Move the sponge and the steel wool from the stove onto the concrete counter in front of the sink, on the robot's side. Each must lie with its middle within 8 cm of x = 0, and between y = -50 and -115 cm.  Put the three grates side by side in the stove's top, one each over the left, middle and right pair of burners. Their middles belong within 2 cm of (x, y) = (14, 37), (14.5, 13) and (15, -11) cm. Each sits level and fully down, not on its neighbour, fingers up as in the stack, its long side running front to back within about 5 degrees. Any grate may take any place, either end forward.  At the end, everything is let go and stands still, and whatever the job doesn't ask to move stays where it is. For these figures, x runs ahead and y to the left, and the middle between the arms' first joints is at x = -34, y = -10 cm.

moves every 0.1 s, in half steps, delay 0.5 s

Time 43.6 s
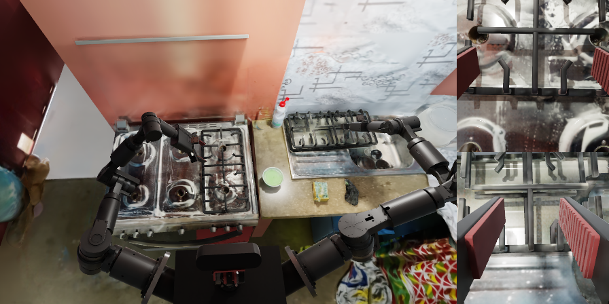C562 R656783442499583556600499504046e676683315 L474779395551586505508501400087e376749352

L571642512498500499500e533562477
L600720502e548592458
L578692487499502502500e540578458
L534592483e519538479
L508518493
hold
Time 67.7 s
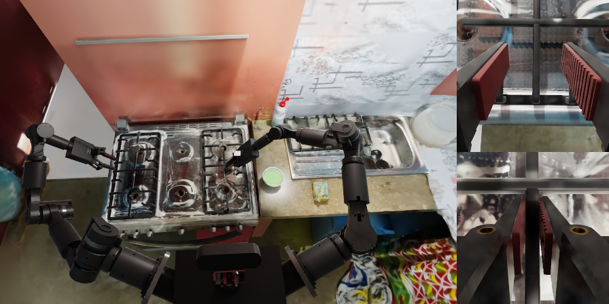C562 R498815396444583495491500600010e613702368 L359793387552585504507501400045e321743311

R508506496
R510504497500500497491
R510504497
R510504497
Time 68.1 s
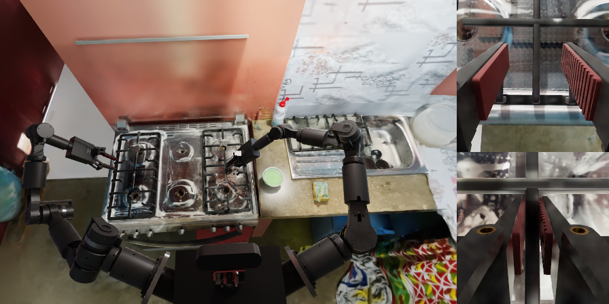C562 R499815396444583495491500600010e614701368 L359793387552585504507501400045e321743311

R508506496
R507506498
R507504498
R507504498
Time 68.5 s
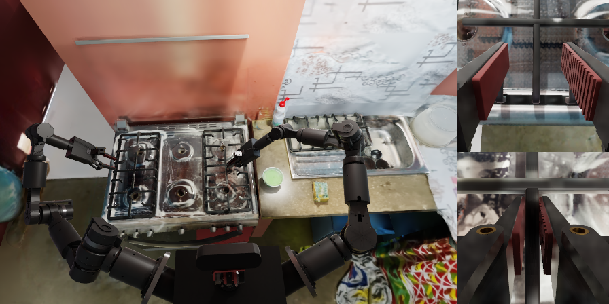C562 R500815396444583496492500600011e614701368 L359793387552585504507501400045e321743311

R507506498
R507506498
R507504498
R507504498
R507506498
R507506498
R507504498
R507504498
R507506498
R507506498
R504502498500500497537
R500498500500500497537
R503500500500498497531
R505504496500498497511
R506506495
R506506495
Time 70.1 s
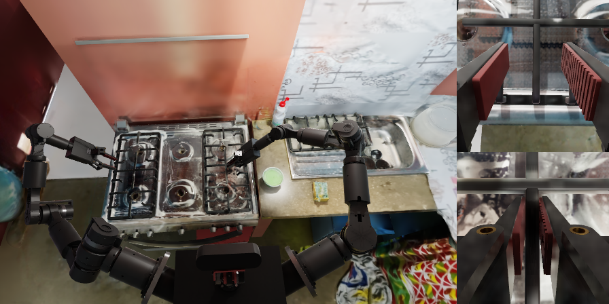C562 R500814398444583496493499600025e614701368 L359793387552585504507501400045e321743311

R506508495
R506510495
R508510493
R504506495
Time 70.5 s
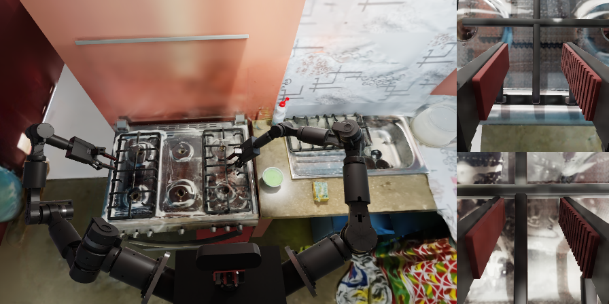C562 R500813399445583497493499600046e614700368 L359793387552585504507501400045e321743311

R502502497
hold
hold
hold
hold
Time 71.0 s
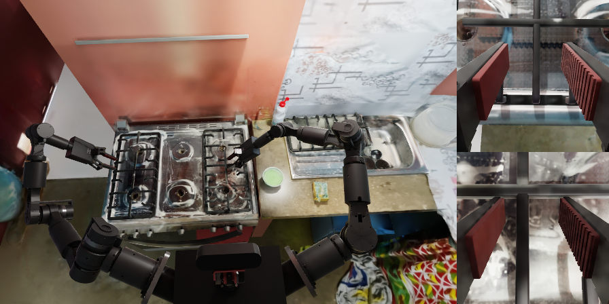C562 R500813398445583497493499600046e614700368 L359793387552585504507501400045e321743311

R529458508e530474491
R584382509e585428465
R594364510e597422457
R549424508e554460473
R512482501
hold
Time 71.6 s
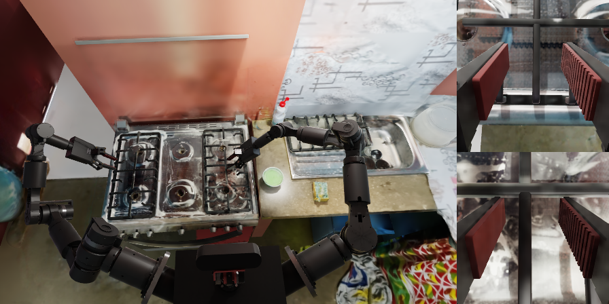C562 R502811396446584495491501600046e617697366 L359793387552585504507501400045e321743311

hold
hold
R506502505499504502500e507502498
R525506520497512500500e519506495
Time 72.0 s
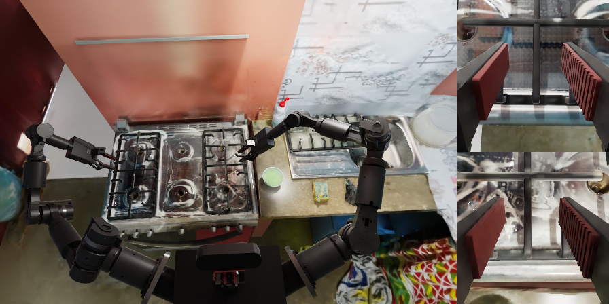C562 R514794399445584496492499600046e628688362 L359793387552585504507501400045e321743311

R551512539497522498500e536510490
R579518559497534498500e554512483
R604520571494542498500e567512476
R631522579494550498500e576514468
R655524585495558496500e584512457
R679524583497560498500e585508447
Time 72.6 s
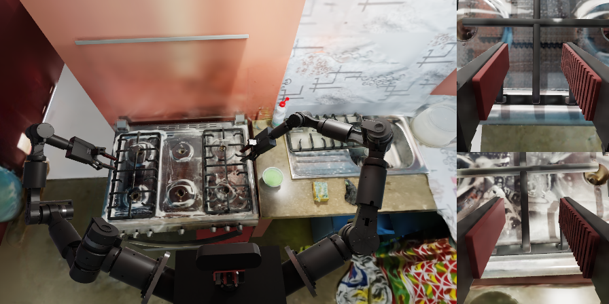C562 R519795403445584499502502600046e633689360 L359793387552585504507501400045e321743311

R697518579500562497500e585504437
R714512570500566497500e581500429
R721502561502566497500e575494424
R725494546504564495500e565488419
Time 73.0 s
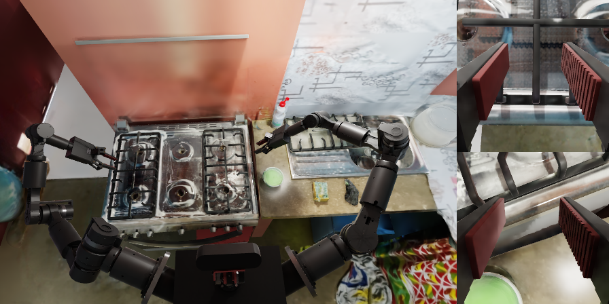C562 R545800419450585515539506592046e647692353 L359793387552585504507501400045e321743311

R721486532506560495500e555482419
R709476521508556496500e546478422
R692470510509548495500e535478426
R666466502509540495500e526478434
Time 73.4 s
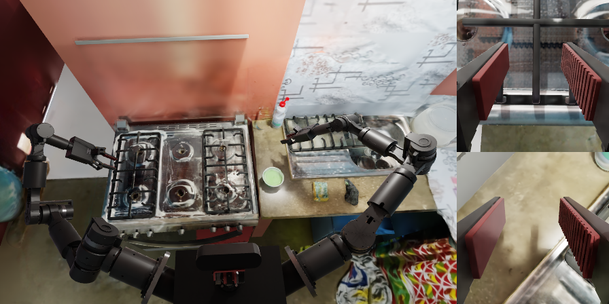C562 R594802436467586538582506557046e664691338 L359793387552585504507501400045e321743311

R634468498509532495500e517480445
R598474495508522496500e512482459
R558484494504512498500e507488475
R524492498e503496490
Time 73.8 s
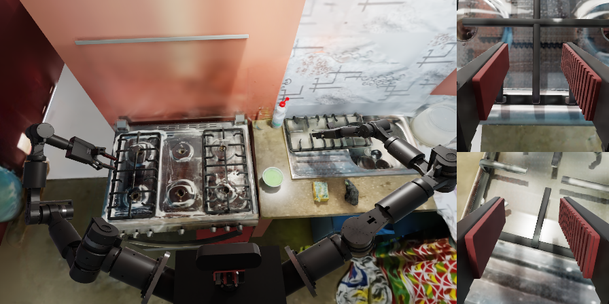C562 R635797440487584552598502521046e673688324 L359793387552585504507501400045e321743311

R504498501
hold
hold
hold
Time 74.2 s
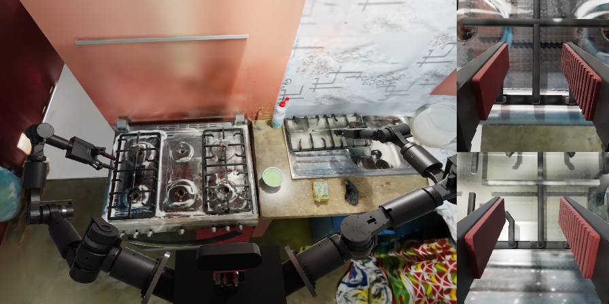C562 R653793440497582557600499506046e676685316 L359793387552585504507501400045e321743311

R499510512e496504515
R496540545500496500500e484518553
R493586578498494499500e468542594
R491626589e457572614
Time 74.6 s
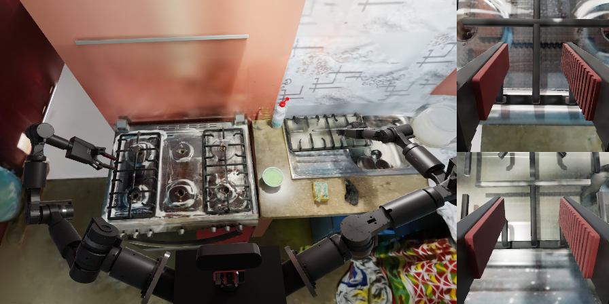C562 R653793440497582557600499506046e675686318 L359793387552585504507501400045e321743311

R495650575e457594604
R504648546e463596577
R510606520497504500500e476570544
R505548504e489530517
R499510502
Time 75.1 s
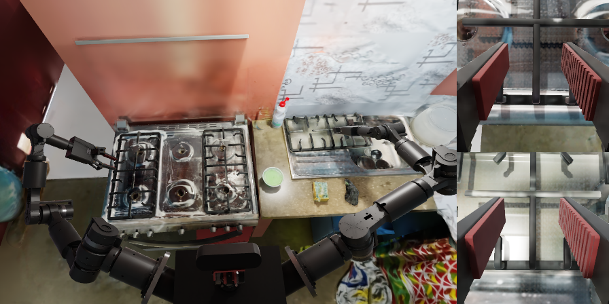C562 R652808454496582558600499509046e671693330 L359793387552585504507501400045e321743311

hold
hold
hold
hold
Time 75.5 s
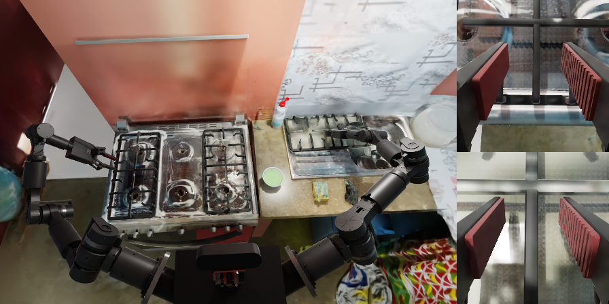C562 R652829460496582556600499508046e665706342 L359793387552585504507501400045e321743311

R500500500500500500460
R500500500500500500460
R500500500500500500468
R500500500500500500488
R500500500500500500491
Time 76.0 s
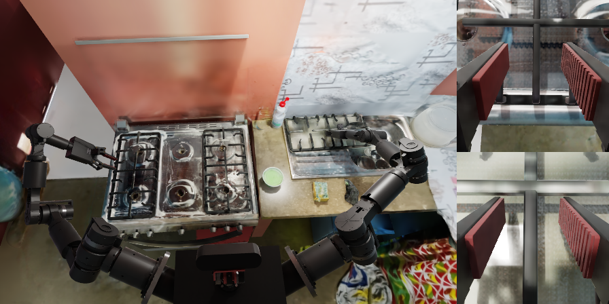C562 R653829461496582557600499508039e665707343 L359793387552585504507501400045e321743311

R501500498500500500491
R500500500500500500491
R500490500
R500478500
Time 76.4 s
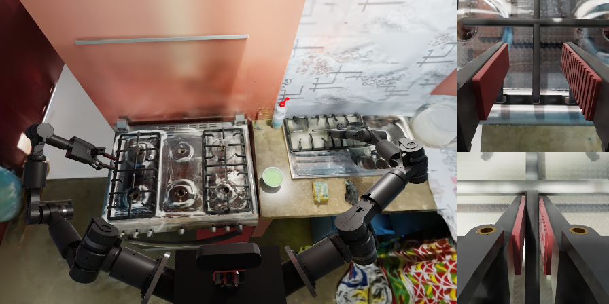C562 R652829461496582557600499508010e665706342 L359793387552585504507501400045e321743311

R502472501
R499466504
R500462510
R500468513
R499472504
R498470493
